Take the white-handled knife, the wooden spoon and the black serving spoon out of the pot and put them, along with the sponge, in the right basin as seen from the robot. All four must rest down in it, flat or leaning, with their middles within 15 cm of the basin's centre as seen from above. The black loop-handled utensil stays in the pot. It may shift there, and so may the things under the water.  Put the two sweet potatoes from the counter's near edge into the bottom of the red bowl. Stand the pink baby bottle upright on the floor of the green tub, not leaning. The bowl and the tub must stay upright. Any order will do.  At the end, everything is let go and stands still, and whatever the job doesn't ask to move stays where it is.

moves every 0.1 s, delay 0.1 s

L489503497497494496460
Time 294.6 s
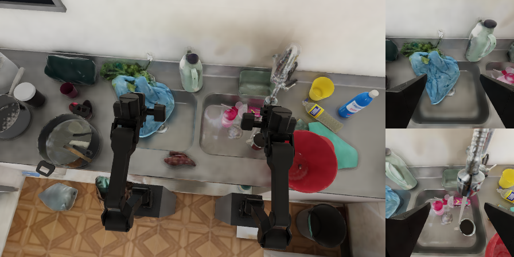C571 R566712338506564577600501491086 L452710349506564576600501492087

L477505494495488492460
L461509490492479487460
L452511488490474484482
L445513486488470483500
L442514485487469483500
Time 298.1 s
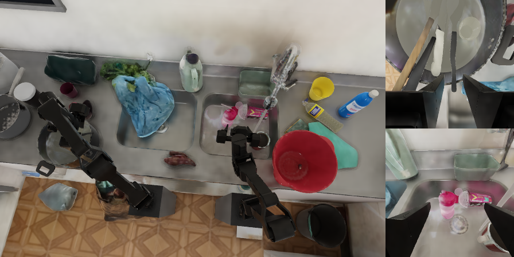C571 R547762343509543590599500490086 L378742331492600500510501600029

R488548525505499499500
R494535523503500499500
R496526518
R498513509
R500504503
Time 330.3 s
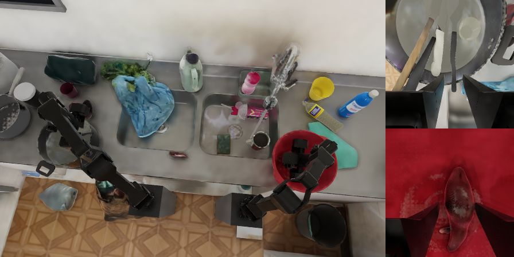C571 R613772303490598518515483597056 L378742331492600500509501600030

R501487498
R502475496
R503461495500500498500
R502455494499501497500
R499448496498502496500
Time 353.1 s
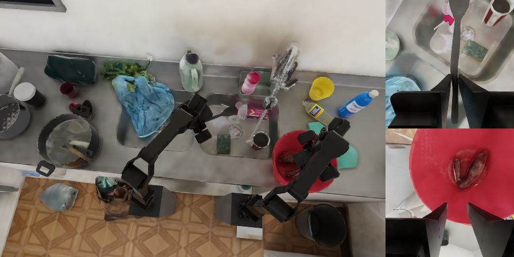C571 R619729294529595491474517595031 L511753346531591526538513409010

L556536524502529499491
L548543522502526499491
L543547520502524498491
L527548513500516500491
L514546507499509501491
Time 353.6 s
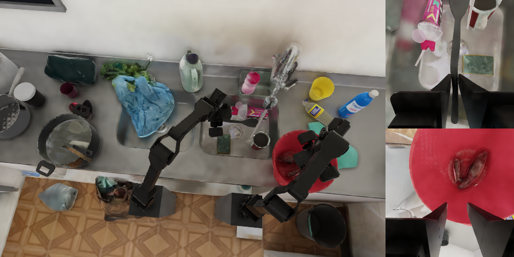C571 R619729294529595491474517595031 L534776356541590511496514401010

L504544503499503502491
L501542502499500503491
L498542500498499504491
L498540500498500505491
L496534501498499505491
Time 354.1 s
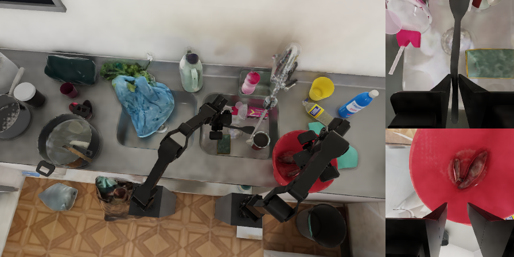C571 R619729294529595491474517595031 L534797356536593508494511401010

L496528500498499506491
L497521501498499506491
L497519501498500506491
L497517500499500504491
L499515500
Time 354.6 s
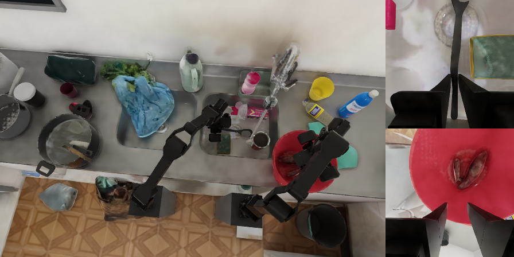C571 R619729294529595491474517595031 L532808356528596505494507400010

L500508499
L499503499
hold
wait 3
L500499500500500500519
L499500501500500500519
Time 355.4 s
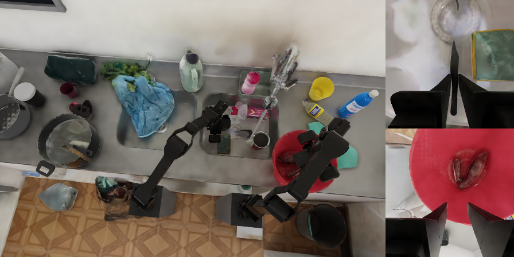C571 R619729294529595491474517595031 L532810356527596506494507400010

L500500501500500500518
hold
hold
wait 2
L500487499
L500474499500500498500
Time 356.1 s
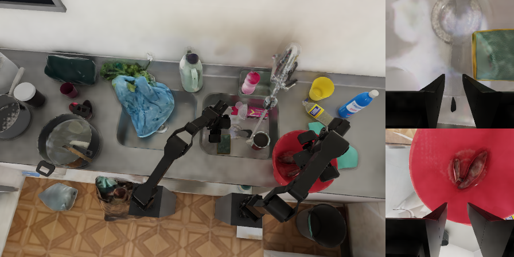C571 R619729294529595491474517595031 L532809356527596505494507400028

L501463500500500497500
L500460499499500497500
L491454497499496499500
L483449495498492500500
L467450493497484500500
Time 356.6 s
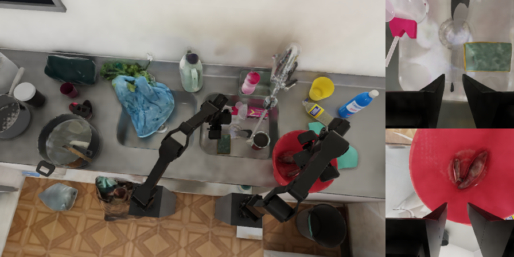C571 R619729294529595491474517595031 L529787356529595506499506400028

L454452492495478501500
L445460491495474502500
L441464490495473502500
L437472489495471502500
L436475489496470502500
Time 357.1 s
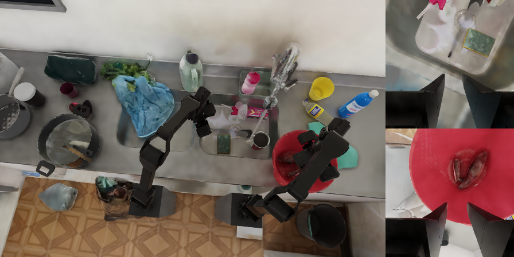C571 R619729294529595491474517595031 L502767351523597510542499409028

L435478488497468502500
L434479487498467502500
L433480486498466502500
L434481485499466502500
L434483485499466501500
